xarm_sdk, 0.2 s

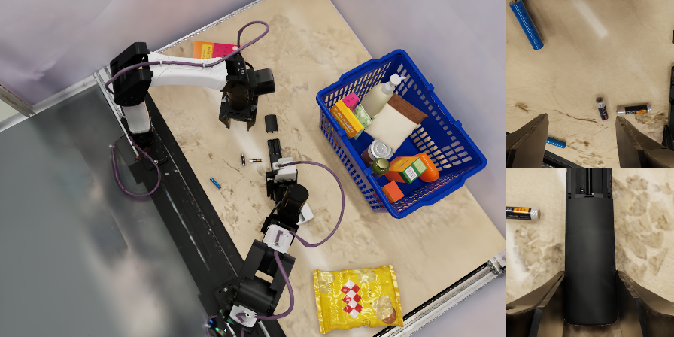R 304 -11 19, 35 80 -48, 92 -40 0, 38. L 272 175 82, 0 0 -100, 79 -61 0, 51. Camera 104 -206 1184, 12 21 -97, 86 -51 -1
right.set_servo_cartesian([304.1, -10.8, 18.8, 179.6, -61.2, 66.9])
right.set_gripper_position(367)
left.set_servo_cartesian([271.7, 174.9, 82.5, 179.9, -0.1, 52.2])
left.set_gripper_position(491)

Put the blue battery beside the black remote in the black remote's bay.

right.set_servo_cartesian([304.2, -10.7, 18.9, 179.6, -61.2, 66.9])
right.set_gripper_position(0)
left.set_servo_cartesian([221.7, 182.5, 89.5, 180.6, 0.6, 44.2])
left.set_gripper_position(498)
